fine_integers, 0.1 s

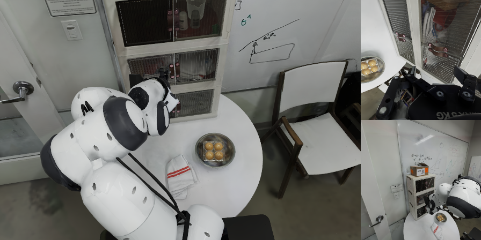R 676 -9 484, 70 -31 -65, 68 -1 73, 87. Camera -118 18 1389, 56 -5 -83, -9 -100 0
67648,-932,48422,17593,15123,4586,8740

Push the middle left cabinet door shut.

66856,-1124,48156,17700,15262,4492,8740
